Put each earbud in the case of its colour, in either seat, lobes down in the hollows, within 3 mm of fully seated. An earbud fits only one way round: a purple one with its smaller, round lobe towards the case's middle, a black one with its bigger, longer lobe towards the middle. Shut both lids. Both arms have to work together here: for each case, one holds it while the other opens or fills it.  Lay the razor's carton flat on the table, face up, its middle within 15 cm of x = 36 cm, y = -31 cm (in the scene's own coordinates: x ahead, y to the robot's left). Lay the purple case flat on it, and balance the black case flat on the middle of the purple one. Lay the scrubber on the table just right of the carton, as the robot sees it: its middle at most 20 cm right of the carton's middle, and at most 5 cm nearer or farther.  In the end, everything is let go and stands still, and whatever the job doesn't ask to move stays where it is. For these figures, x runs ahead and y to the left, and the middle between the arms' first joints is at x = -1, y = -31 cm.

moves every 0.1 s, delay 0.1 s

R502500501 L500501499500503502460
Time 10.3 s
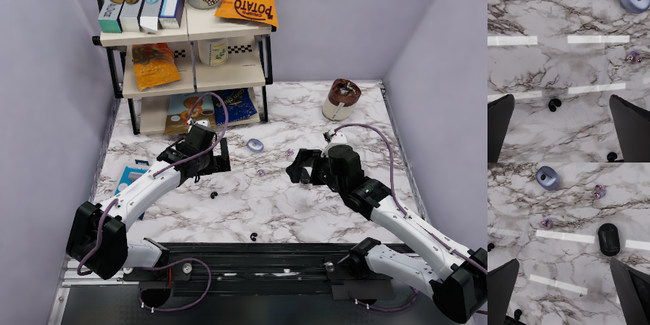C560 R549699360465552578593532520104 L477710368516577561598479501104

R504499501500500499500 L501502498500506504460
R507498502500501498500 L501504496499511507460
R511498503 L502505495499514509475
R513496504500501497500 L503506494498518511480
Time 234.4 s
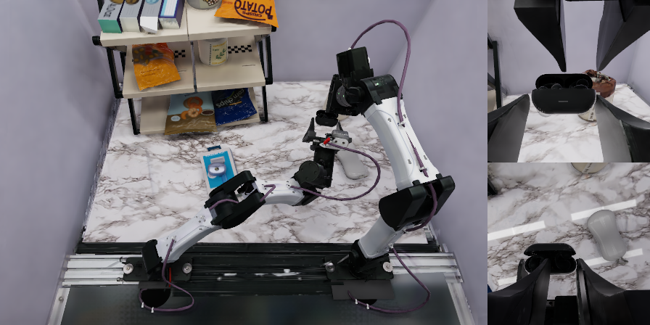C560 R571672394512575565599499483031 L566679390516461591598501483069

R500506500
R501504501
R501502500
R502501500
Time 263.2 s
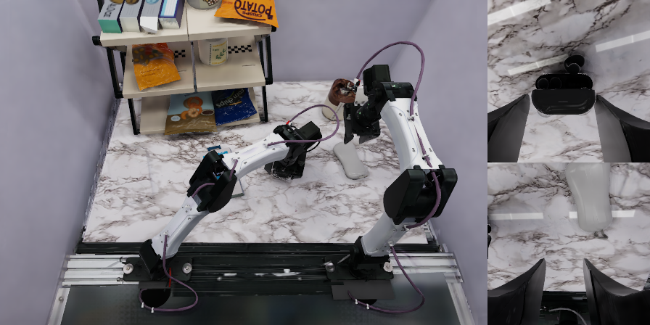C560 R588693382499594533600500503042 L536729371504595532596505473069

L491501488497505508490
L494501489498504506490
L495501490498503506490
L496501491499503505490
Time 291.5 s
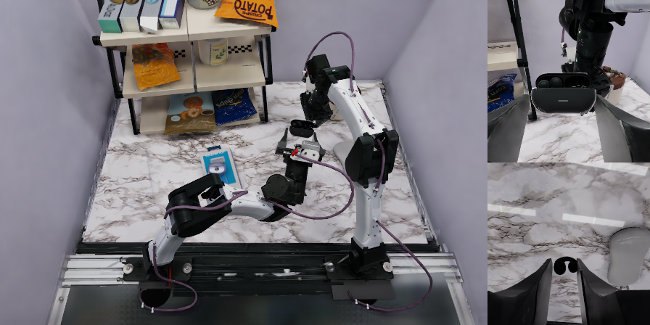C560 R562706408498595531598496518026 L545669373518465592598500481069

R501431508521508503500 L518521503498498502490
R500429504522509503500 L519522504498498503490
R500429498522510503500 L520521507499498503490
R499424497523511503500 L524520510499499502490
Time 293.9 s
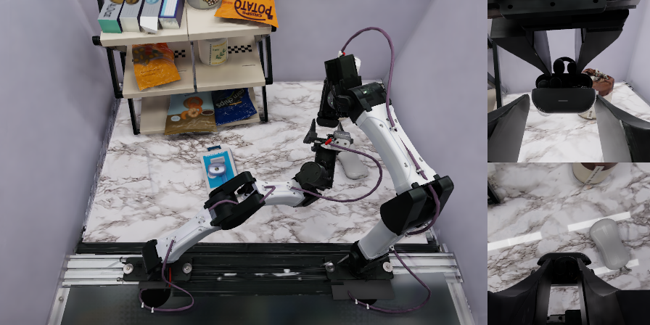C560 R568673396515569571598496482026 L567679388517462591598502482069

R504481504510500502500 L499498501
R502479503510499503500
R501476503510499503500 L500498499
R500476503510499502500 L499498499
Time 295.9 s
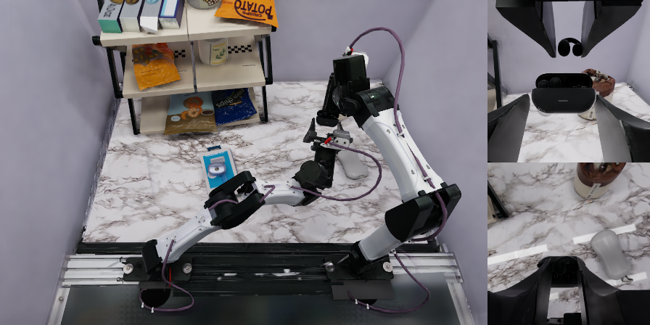C560 R569667397514561578598501482026 L567678389517462591598502483069

R501504500
R500504500
R500503500
hold
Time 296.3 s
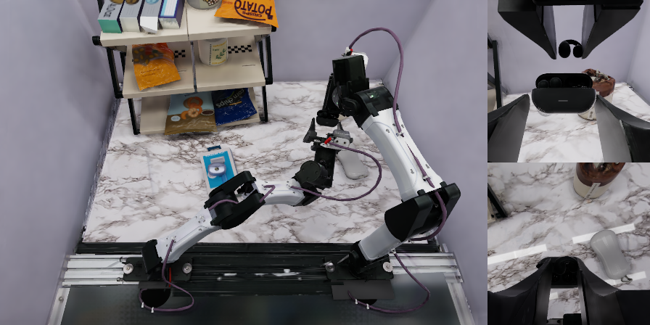C560 R569668397514562577598500482026 L567678389517462591598502483069

hold
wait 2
R504507498
R508514497
R507512498
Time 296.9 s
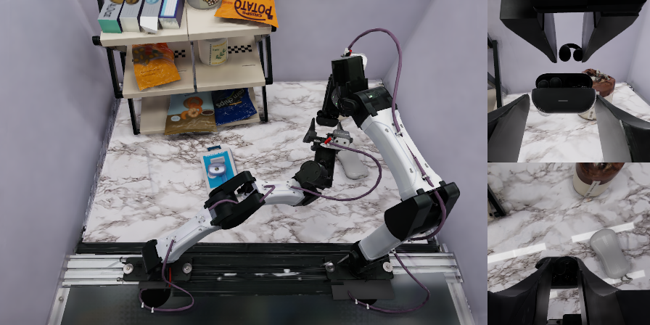C560 R570673396515565575598498482026 L567678389516462591599502483069

R505501497503500501500
R502493497506500502500 L500496499
R501495496506499502500 L500496499
R500497495505500502500 L500496499
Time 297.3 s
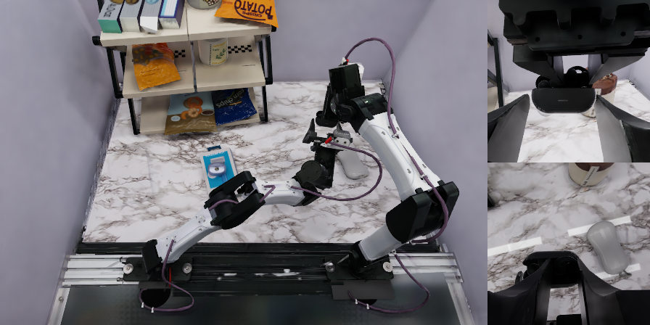C560 R571677394516566573598497482026 L566679389516463592599502484069

R499492499506500502500 L501497499
R499493498505500502500 L501497499
R500496496504500501500 L501497499
R500496496504500501500 L501497499
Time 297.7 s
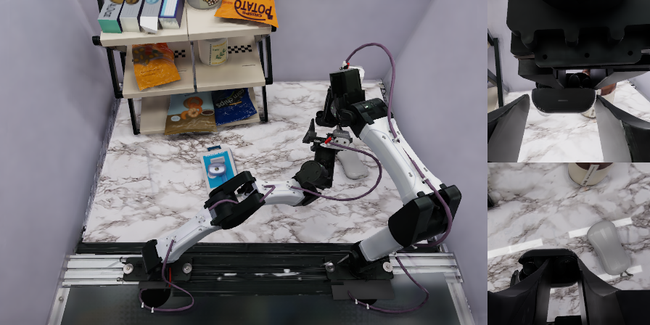C560 R571677394515564575598498482027 L566679389516463592599502484069

R500497495 L501497500
R500498495 L501497499
R500499494 L500497500
R500501493 L501497499
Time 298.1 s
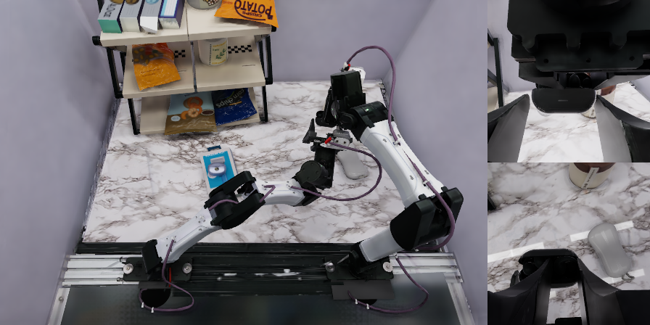C560 R571677394515562577598499481027 L566679389516463592599502484069

R500501493 L501497499
R500502492 L501497499
R500503492 L500498500
R500503493 L500498500
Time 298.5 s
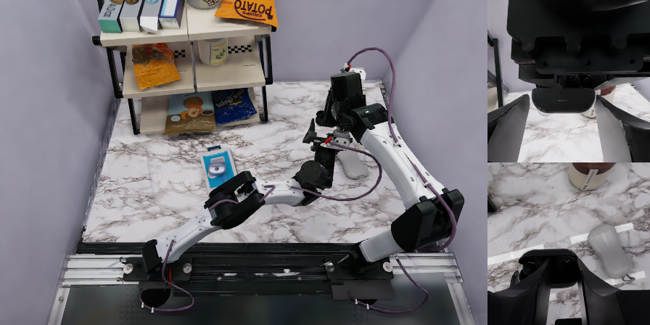C560 R571677394516561578598499481027 L566679389516463592599502483069

R499503493 L500498500
R499503493 L500498499
R499503493
R499503493
R499503493
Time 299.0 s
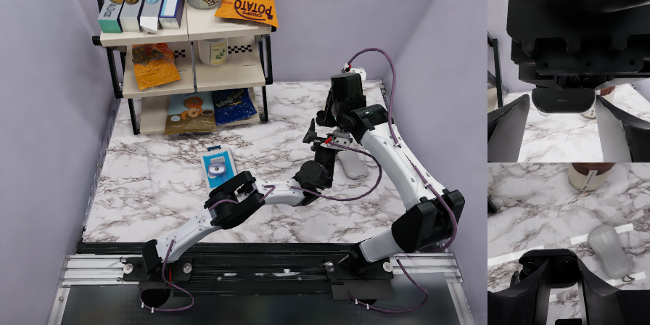C560 R571677394516560578598499481027 L567679389516463591599502483069

R499504493
R499504495497499500500
R499505495497499500500
R499505496497499500500
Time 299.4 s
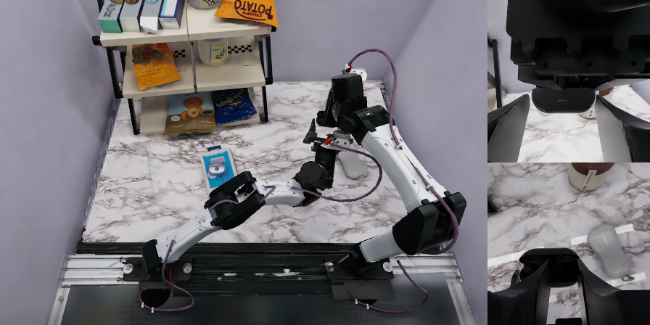C560 R571677393516560578598499481027 L567678389517462591598502483069

R500504497
R500504498
R500504498
R500503498
R500503499
R500503499
R500503499
R500503499
R499503499
R499502499
R499502499
R499502499
R499502499
R500502499
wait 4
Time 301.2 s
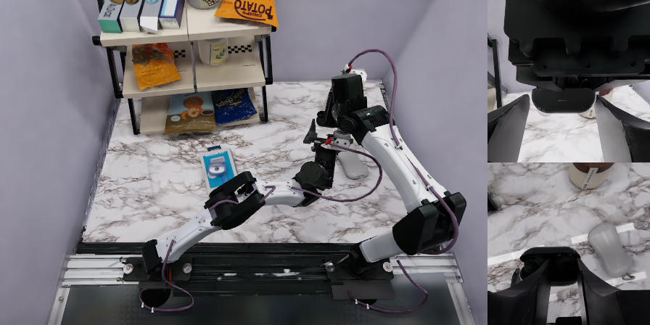C560 R571677393515561578598500481027 L567679388517463591598502483069

hold
R501501499
R502501499499500500514
R502501499499500500505
hold
R498500500500499500495 L500498501
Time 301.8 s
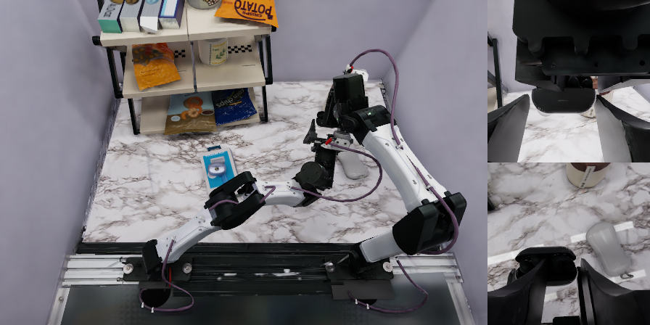C560 R572677392515562577598500481032 L567679388517463591599502483069

R499497500 L500498501
R500495500 L500498501
R500489499 L500498501
R499483498 L499498501
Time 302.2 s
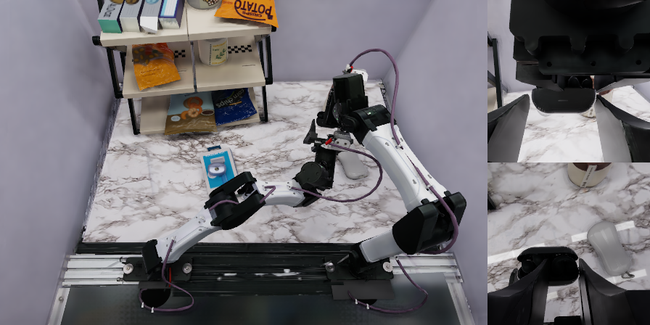C560 R572677392515562577598500481032 L567679388517463591598502483069

R499475496 L499498501
R498468495 L499499501
R497466501505495501500 L498502502500502500490
R497465508508491501500 L497505502500505500490
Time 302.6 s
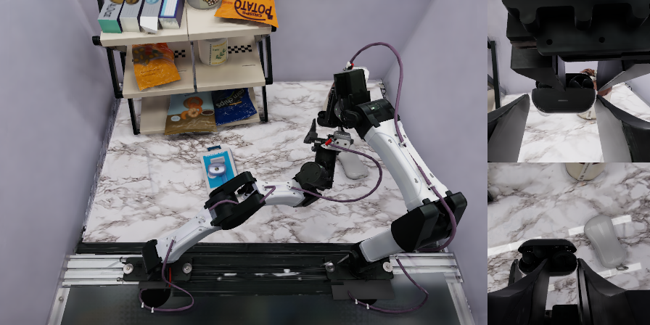C560 R572674389515567573598498482032 L567678388518461591598502482069

R497469518511485502495 L495509502500509501490
R498466528515481503495 L494511501499512502490
R499461541521478505492 L496508498499516501490
R497460547525475506492 L499504495499519500490
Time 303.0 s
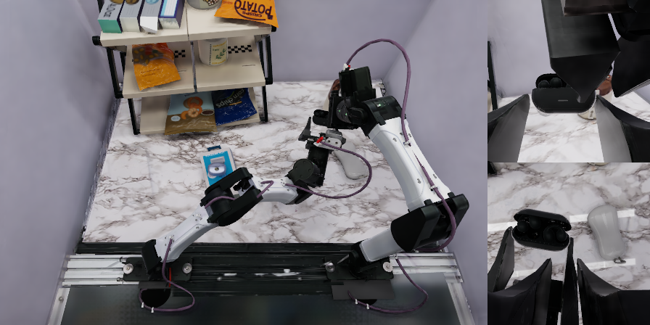C560 R572676387501574568600499499026 L564681392526461588596503474069

R494462552528472506492 L499503494499522500490
R492467554529471506492 L498504496498523500490
R492474553529471505492 L497504498498524501490
R491476553530471505492 L498503500497525501490
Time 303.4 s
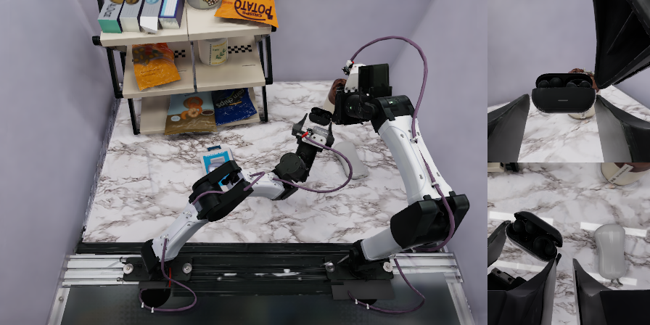C560 R572678393478570569597507524014 L561680393542459581589502455069

R491476549530475504494 L499503501497525501490
R492473546530479503500 L502504500496523502490
R494469542530484502500 L504507498496520503490
R496467539528490501500 L506509496495516504490
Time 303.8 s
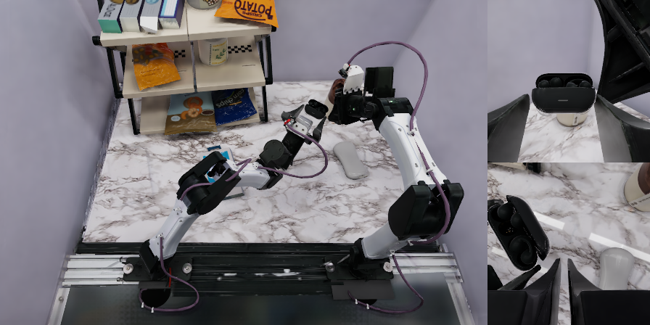C560 R570683398460564565589512544007 L557676397557457570578501438069

R499466537526495500500 L507511495495514504490
R501466535525498500500 L506511497494511504490
R502468534523500500500 L504510499494509503490
R502469533523500499500 L502508501494508503490
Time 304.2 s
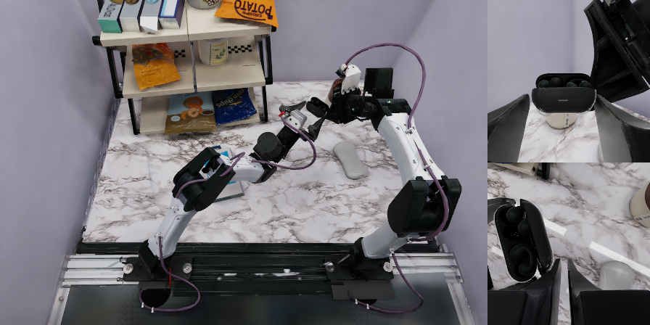C560 R568684400455561565587511549007 L558676398566458562569502428069

R503470533522501499500 L501505502495507502490
R503469532522501499500 L501503500496505502490
R503467530522501499500 L502501498496502501490
R503466530522501499500 L503501496496501500490
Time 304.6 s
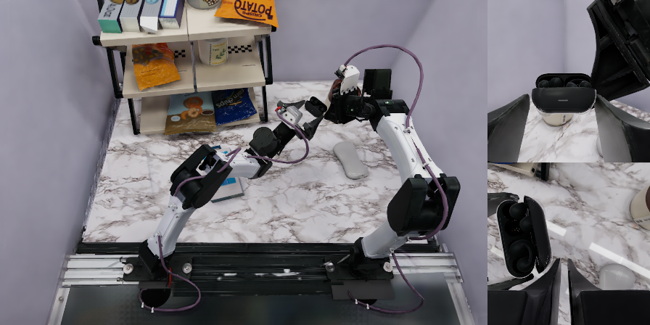C560 R568685401455561565586511549007 L557677400571460558564502424069

R503465529522501499500 L504500495496500500490
R504465529521501499500 L503500496496499500490
R504465529521501499500 L502500497497498500490
R503466527521501500500 L502500498497498500490
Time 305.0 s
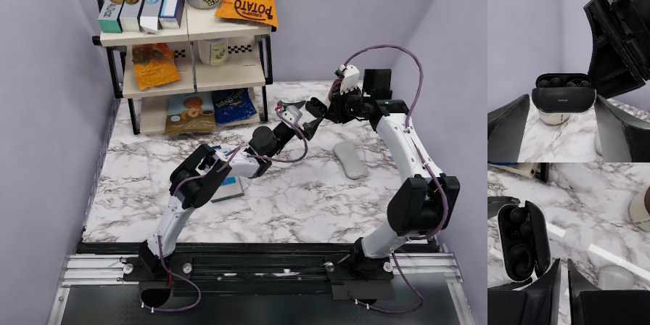C560 R568684402455560566586510550007 L558677399572461557563502422069

R503467526519501500500 L502502498498498500490
R503470523517502500500 L501504499498498500490
R503474519515501500500 L502505499
R503477516513501500500 L501504499
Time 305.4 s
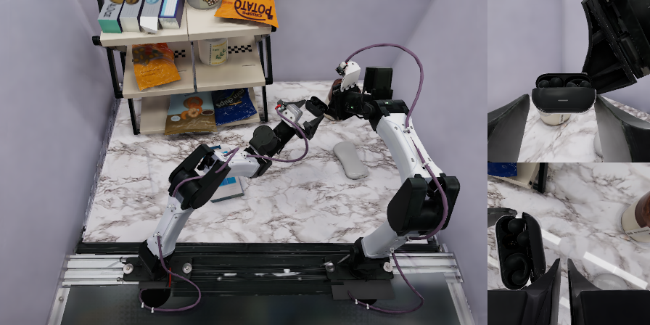C560 R568681405455555571586506550007 L558676399571461559564501423069

R503480513510501500500 L500504500
R501484509508501500500 L499503501
R500488505505501500500 L499503501
R500491503504501500500 L500503500
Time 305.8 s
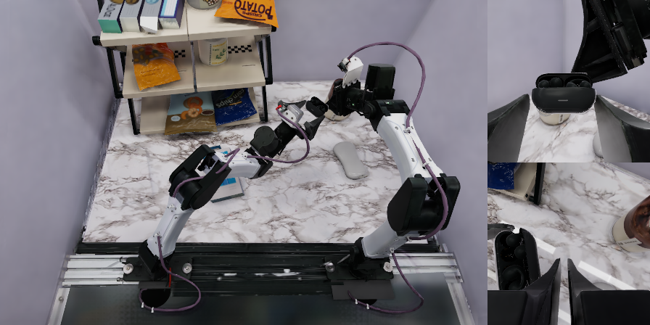C560 R569678408455549575587502550007 L558676399570461560565500424069

R500494500 L500503500
R499495499 L500503500
R499498498 L500503500
R499501498 L500503500
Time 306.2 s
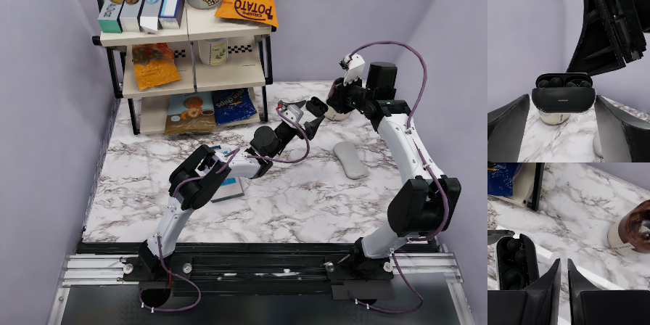C560 R569676409456547577587500549007 L558676399570461560565500424069

R499503499 L500503500
R499503499 L500503500
R499503499 L500502500
R500503499
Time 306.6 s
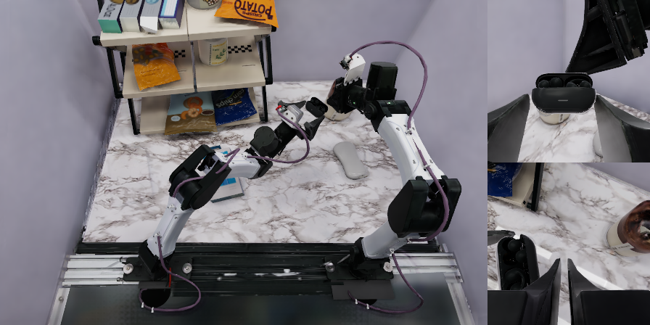C560 R569676409456547577587500549007 L558676399570461560565500424069

R500503499
R500503499
R499503499
R500503499
R496506497
R493510495
R491511494
R490508493
R490498495
R492492496
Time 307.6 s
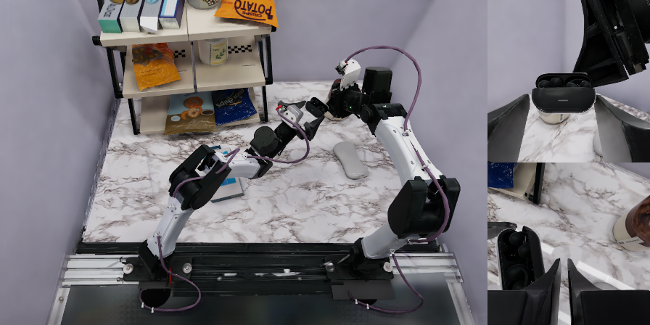C560 R567681406457550575587501549007 L558676399570461560565500424069

R493489497503500501500
R493490497
R493492497
R492492496
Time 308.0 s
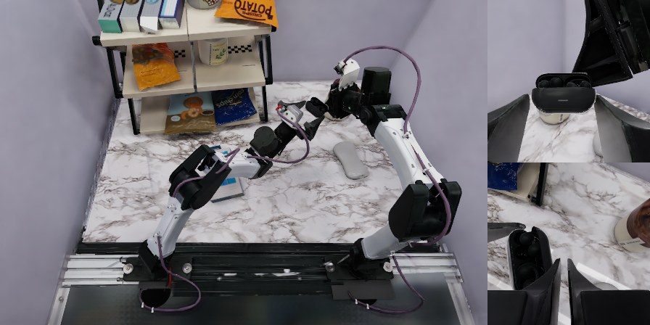C560 R566678406457549576587500549006 L558676399570461560565500424069

R491491495
R489490494 L500502501
R488490493 L500503501
R487490492 L500502501
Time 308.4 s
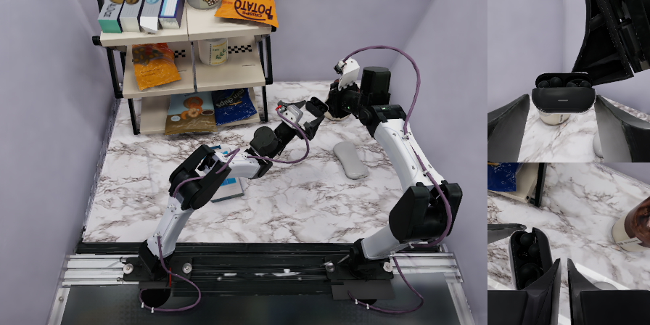C560 R566677405459548577588499548006 L558676399570461560565500424069

R487490492 L501502500
R488490492499498502500
R490492494
R494491496
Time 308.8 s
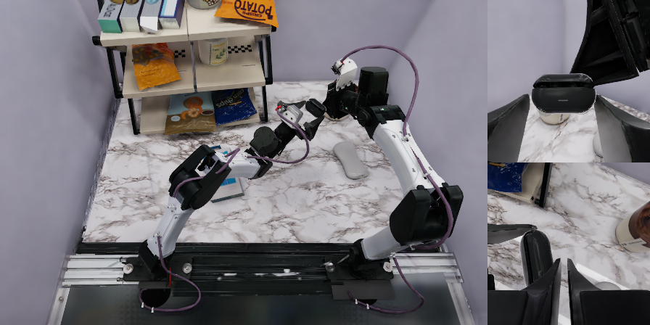C560 R563677403457549576587500549006 L558676399570461560565500424069

R496489498
R496488499
R496489499
R496488499
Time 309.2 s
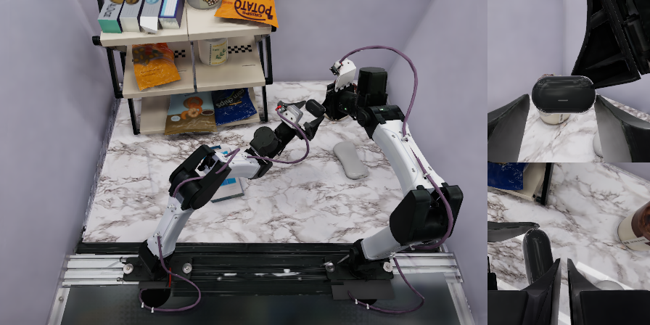C560 R563677403457550576587500549006 L558676399570461560565500424069

R496489499
R496492499
R497495499
R497498499
